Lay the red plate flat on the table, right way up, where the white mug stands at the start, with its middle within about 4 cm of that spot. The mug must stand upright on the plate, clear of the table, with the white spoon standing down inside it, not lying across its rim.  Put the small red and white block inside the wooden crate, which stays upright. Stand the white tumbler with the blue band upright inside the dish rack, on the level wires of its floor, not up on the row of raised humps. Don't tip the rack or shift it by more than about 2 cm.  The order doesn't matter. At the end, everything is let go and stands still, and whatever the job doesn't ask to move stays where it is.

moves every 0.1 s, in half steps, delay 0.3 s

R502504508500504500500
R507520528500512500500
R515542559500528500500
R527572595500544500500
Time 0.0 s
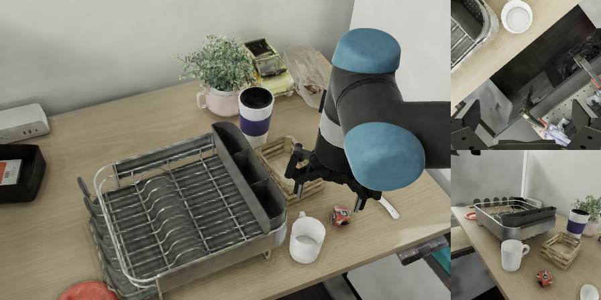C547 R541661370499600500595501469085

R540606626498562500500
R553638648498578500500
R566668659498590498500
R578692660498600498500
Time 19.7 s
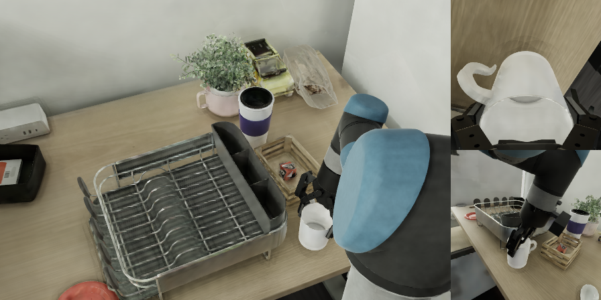C547 R548722400477595479568500427067

hold
hold
hold
R506502506500496500490
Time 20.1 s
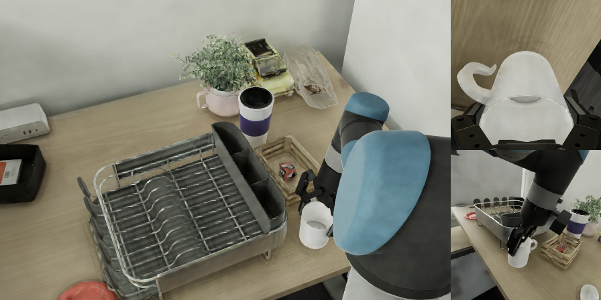C547 R548721400478595479568500427067

R525504523500484500490
R552504547502468498490
R584506572502452498490
R611510591500438498490
R627512600500430500490
R633514600498428500490
R625514588496432502490
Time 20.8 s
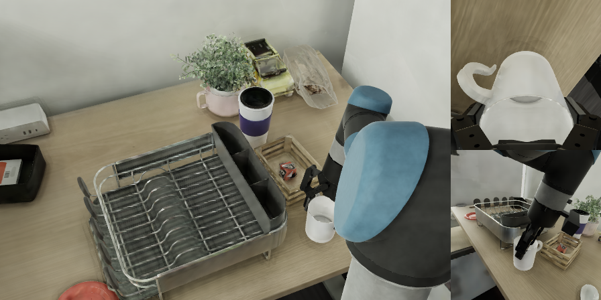C547 R554721405481596478576500435067

R599514567496446502490
R568510545496464502490
R539510526496478500490
R521508513498490500490
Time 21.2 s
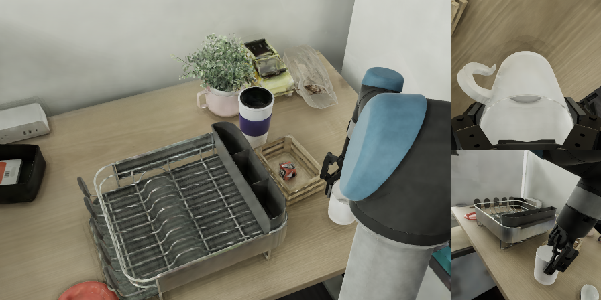C547 R571722418489596473593500463067

R510506505
R504506502
R502506500
R500506500
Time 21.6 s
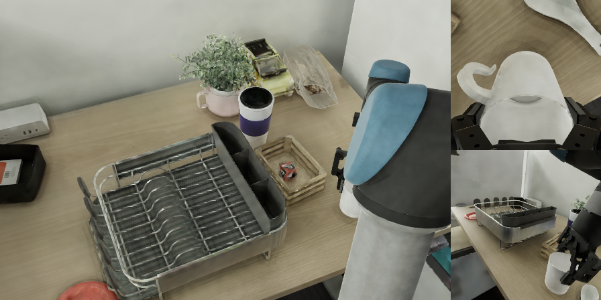C547 R575722421491595471596500471067

R500504500
hold
hold
hold
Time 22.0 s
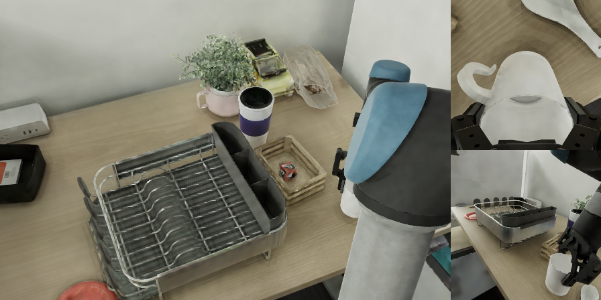C547 R576723421491595471596500471067

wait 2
R500510500
R500522500
R500528500
R498534498
R498532498
R498528498
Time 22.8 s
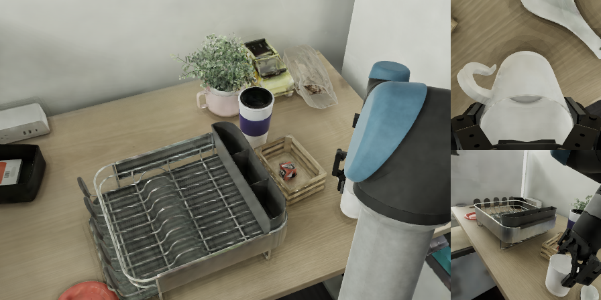C547 R576724421491595471596500471067

R498520498
R498514496
R498508496498500500517
R498506496498500500517
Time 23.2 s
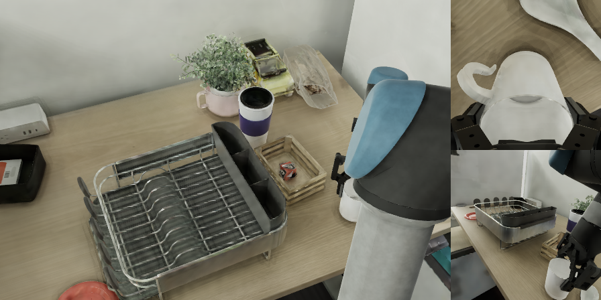C547 R576728422491595471596500471067

R498504496498500500517
R498504498498500500517
R498502498500498500517
hold
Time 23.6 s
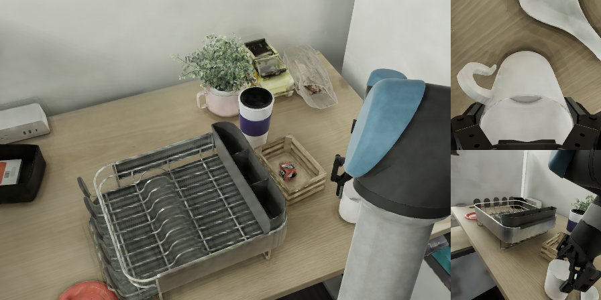C547 R576729421491595471596500471068

hold
hold
hold
hold
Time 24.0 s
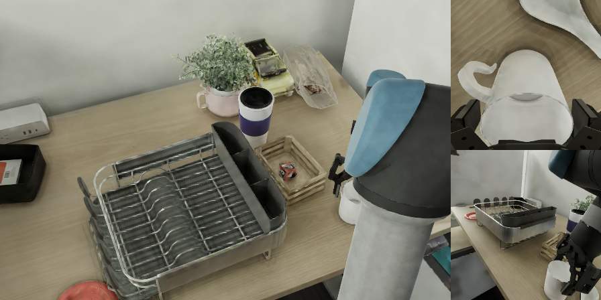C547 R576729421491595470596500471084

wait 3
R500474500
R500450502
R487420519500502500485
R472396535500502500485
R453390558500502500464
R438388575500500500464
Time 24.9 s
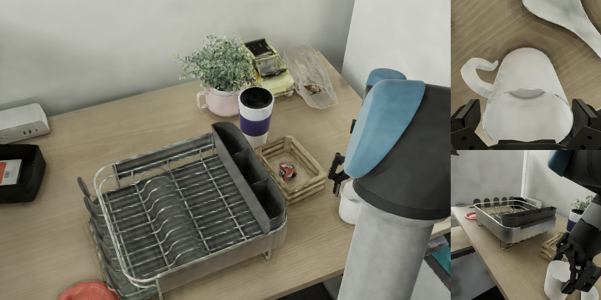C547 R575727421492595470596500472084

R438402573500500500463
R441418569500500500469
R458446548500500500479
R472468531498500500490
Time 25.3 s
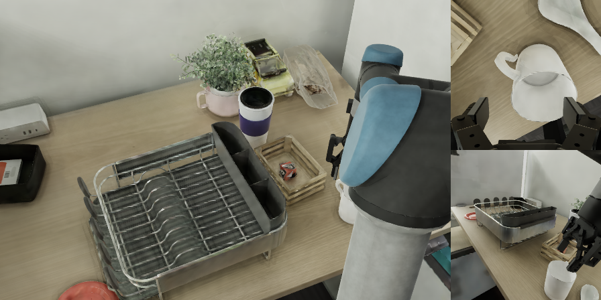C547 R571715427492595470596500471064

R485484517
R492494508
R496498504
hold
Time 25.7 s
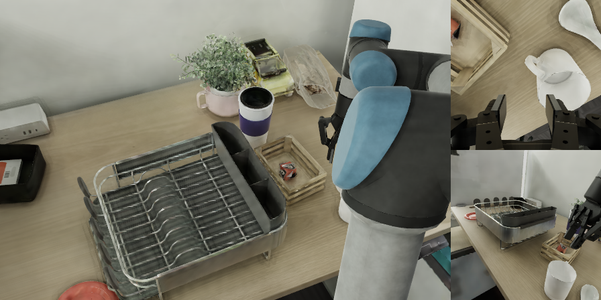C547 R565707434492595471596500472038

hold
hold
hold
hold
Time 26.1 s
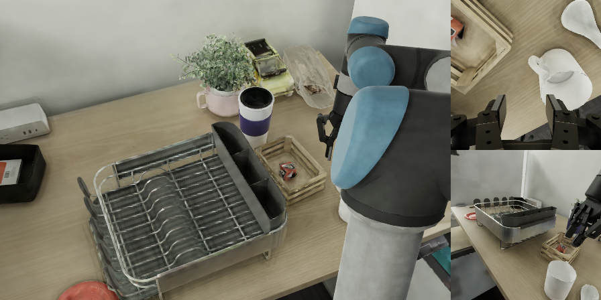C547 R565706434492595470596499472038

hold
R489496523506502500500
R458482578516504495500
R409464651530508491500
R354446715541512488500
R369452687538510490500
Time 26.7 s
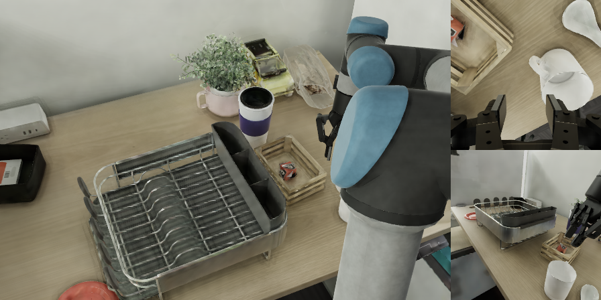C547 R564706435492595470596500471038

R334442700542512494500
R323440685542512498500
R357452641532510498500
R377458612528508501500
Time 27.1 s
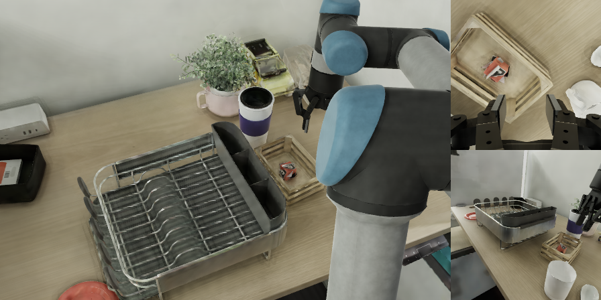C547 R551701455495598483595499468038

R419472568518506501500
R450484541512502501500
R473490521506502500500
R487496511
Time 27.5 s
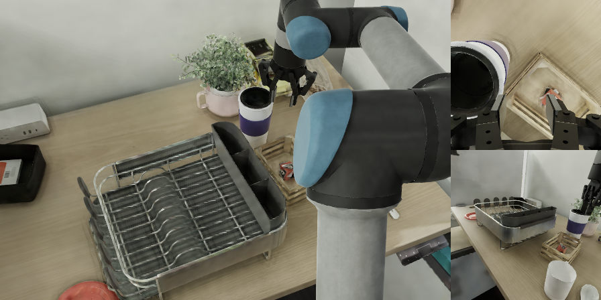C547 R534696474495600498593503464038

R494498506
R498498504
hold
hold
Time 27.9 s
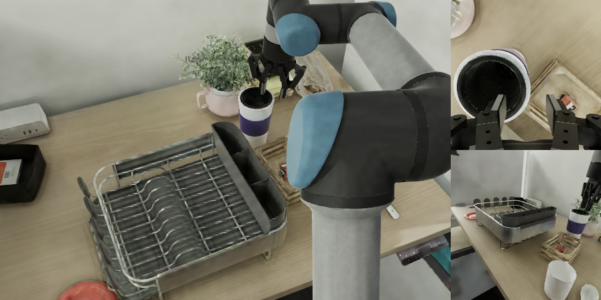C547 R529694477495600501593505463038

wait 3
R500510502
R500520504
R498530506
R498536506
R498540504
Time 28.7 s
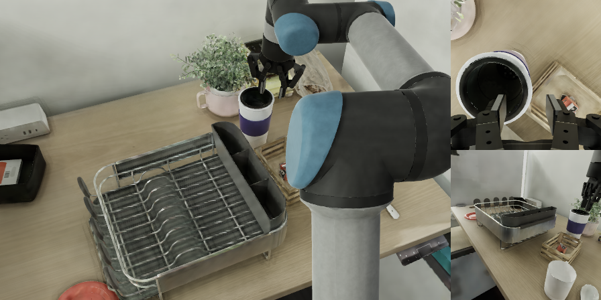C547 R529694478496600502593505463038

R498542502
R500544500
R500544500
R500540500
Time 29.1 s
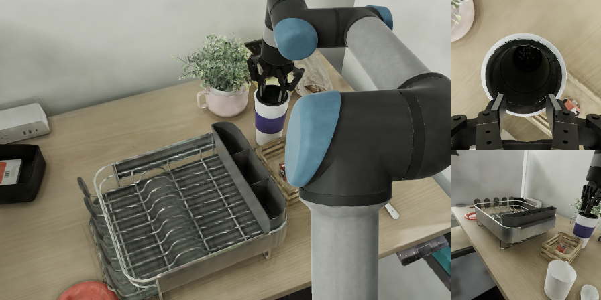C547 R529698479495600502593505463038

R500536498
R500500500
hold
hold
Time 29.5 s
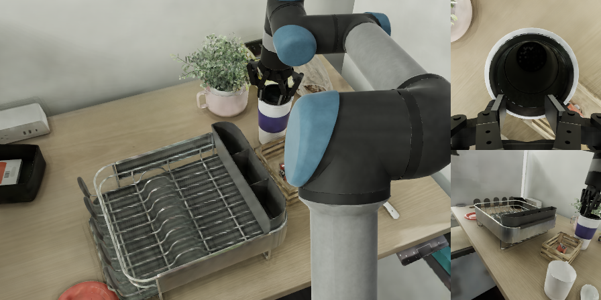C547 R529701479496600502593505463038

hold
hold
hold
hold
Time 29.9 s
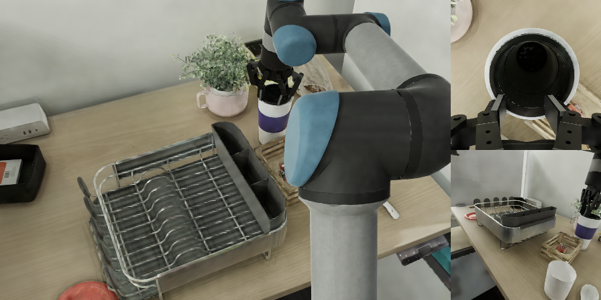C547 R529700479496600502593505463038

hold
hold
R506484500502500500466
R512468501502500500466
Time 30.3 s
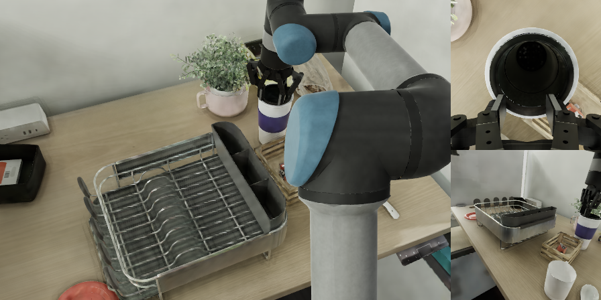C547 R529700479496600502593505463038

R524468505502500500475
R534470506502500500475
R541476510502500500495
R545482510502500500510
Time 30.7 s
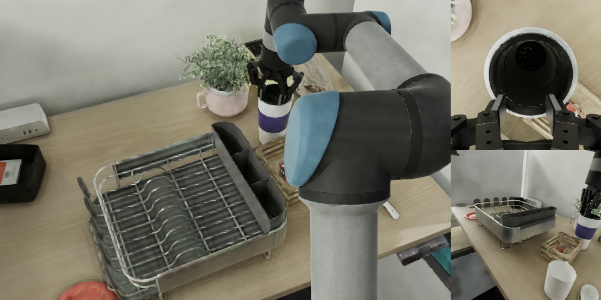C547 R529700479496600501593505463027

R547486510502500500520
R549486512502500500517
R547492510502500502519
R545496510502500502516
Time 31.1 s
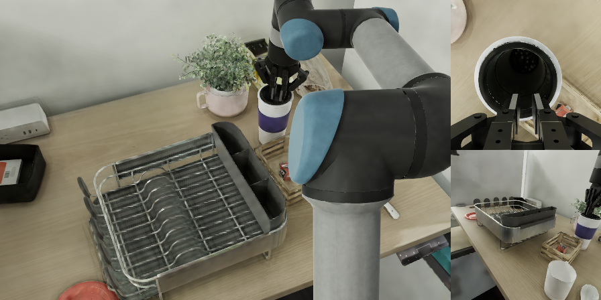C547 R533698480496600501593505463016

R534508508502500502510
R524518507502500500508
R514528505
R508536504
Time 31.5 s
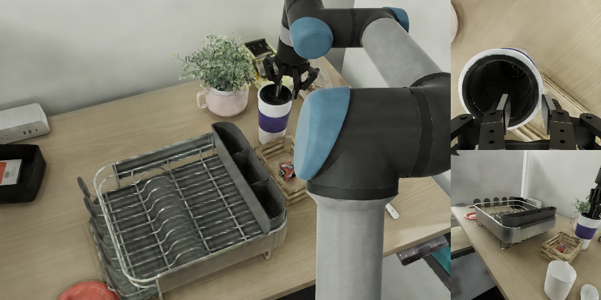C547 R539698481495600501593505463033

R506538502
R504536502
R504532500
R504528500
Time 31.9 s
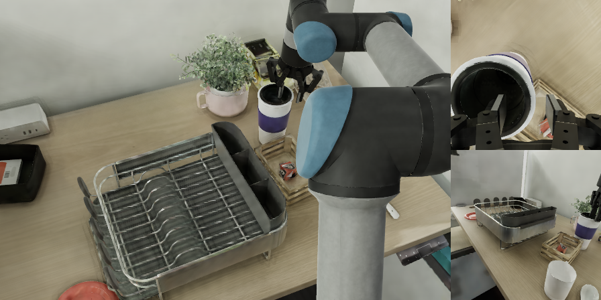C547 R540701481495600502593505463038

R504520500
R504512502
R502506502500500500461
R502504502500500500461
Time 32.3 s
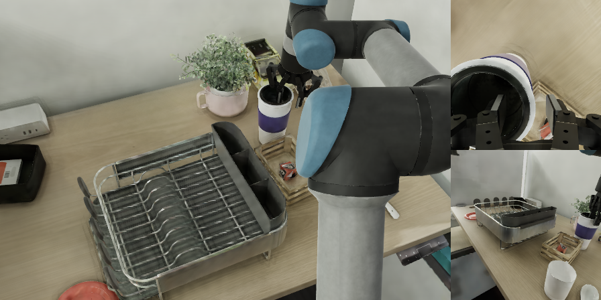C547 R541705481495600502593505463038

R502502502500500500461
hold
R502498502502500500473
R502498502502500500488
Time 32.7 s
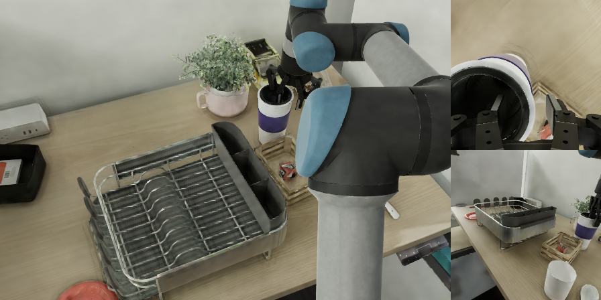C547 R541707481495600502593505463027

R502498500502500500489
R502498500500500500489
R502498498500500500489
hold
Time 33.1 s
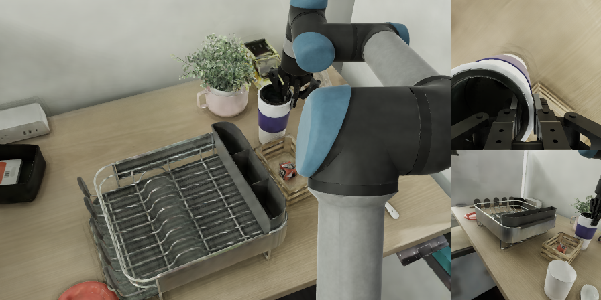C547 R541707482495600502593505463011

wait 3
R490470496
R482442493
R455402488
R433368483
R413344480
R427372484
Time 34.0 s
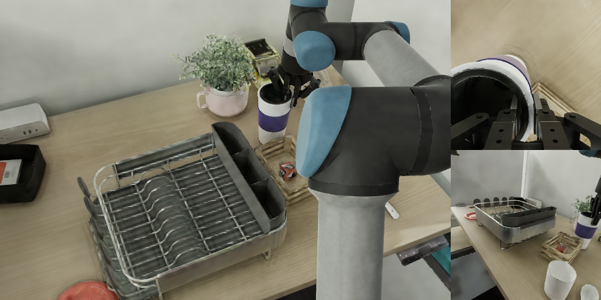C547 R540705481495600502593505463011

R421364480
R417358478
R407342477
R425370480
